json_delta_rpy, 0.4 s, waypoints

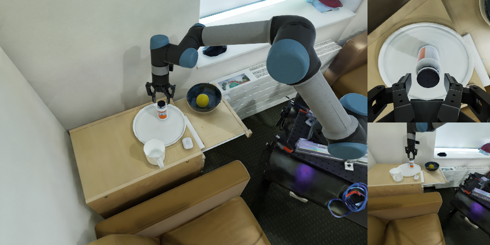R 743 253 163, -10 25 -96, -93 -37 0, 53. Camera 306 805 1042, 27 -47 -84, -87 -49 0

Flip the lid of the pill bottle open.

{"arm": {"position": {"x": -0.9, "y": -0.1, "z": -1.8}, "rotation": {"roll": 0.0, "pitch": 0.1, "yaw": 0.1}, "grip": 0.04}}
